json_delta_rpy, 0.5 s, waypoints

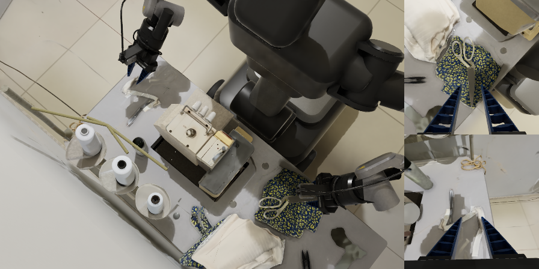R 257 -394 83, 65 -1 -76, -5 -100 -3, 41. L 206 325 115, 29 -31 -90, -73 -68 0, 39. Camera 533 153 1410, -20 -17 -97, -64 77 0

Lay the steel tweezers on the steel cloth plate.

{"right": {"position": {"x": 56.1, "y": 13.0, "z": -49.3}, "rotation": {"roll": -2.7, "pitch": 13.6, "yaw": -2.6}, "grip": 0.42}, "left": {"position": {"x": -0.1, "y": 0.2, "z": -0.2}, "grip": 0.40}}
